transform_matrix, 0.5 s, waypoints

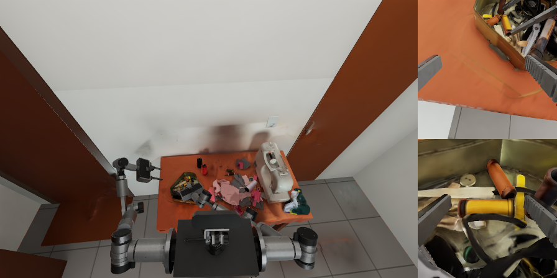R 489 182 32, 72 37 -58, 46 -89 0, 70. L 509 364 152, 17 -66 -73, -97 -25 0, 79. Camera -113 31 1274, 65 -2 -76, -1 -100 1
right matrix: 0.517 0.455 0.725 0.489 0.265 -0.890 0.370 0.182 0.814 0.001 -0.581 0.032; gripper: 0.070
left matrix: 0.188 -0.967 0.170 0.509 -0.707 -0.253 -0.661 0.364 0.682 0.004 -0.731 0.152; gripper: 0.079

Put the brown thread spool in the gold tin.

right matrix: 0.515 0.456 0.726 0.488 0.265 -0.890 0.371 0.183 0.815 0.001 -0.579 0.051; gripper: 0.069
left matrix: 0.188 -0.967 0.171 0.509 -0.707 -0.254 -0.660 0.364 0.682 0.003 -0.731 0.152; gripper: 0.080
